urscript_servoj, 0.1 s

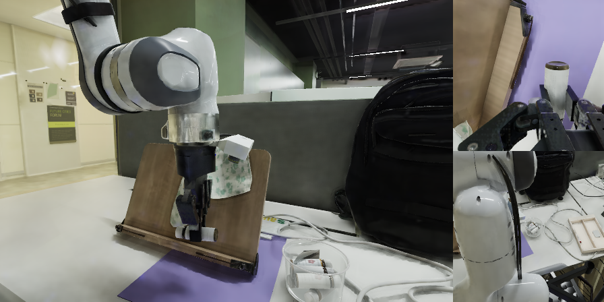R joints -14 10 1 -150 -1 161 -117, 432 -95 113, 2 -2 -100, -96 -27 -2, 22. Camera 82 -327 316, 89 44 -12, 45 -89 1
servoj([-0.2357, 0.1726, 0.0252, -2.6116, -0.0254, 2.8138, -2.0463])
rq_move(191)

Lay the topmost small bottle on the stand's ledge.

servoj([-0.1611, 0.1616, 0.0313, -2.6565, -0.0516, 2.8776, -1.8856])
rq_move(254)
